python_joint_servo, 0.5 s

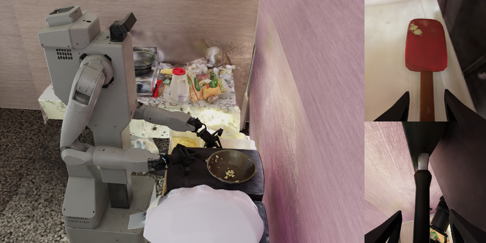R joints 24 -4 -4 113 -107 -31 -16, 477 -168 310, 85 49 -17, -24 8 -97, 54. L joints 2 4 -17 -89 10 41 -8, 616 60 182, 72 -16 -67, -21 -98 1, 40. Camera 528 -1548 1473, -7 82 -56, 100 8 0
right.servo_j([0.412, -0.070, -0.073, 1.979, -1.872, -0.541, -0.276])
right.gripper.move(0.054)
left.servo_j([0.029, 0.069, -0.305, -1.549, 0.167, 0.717, -0.139])
left.gripper.move(0.040)

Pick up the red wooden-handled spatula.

right.servo_j([0.376, -0.073, -0.041, 1.948, -1.862, -0.504, -0.273])
left.servo_j([0.040, 0.073, -0.312, -1.514, 0.187, 0.685, -0.158])
left.gripper.move(0.039)
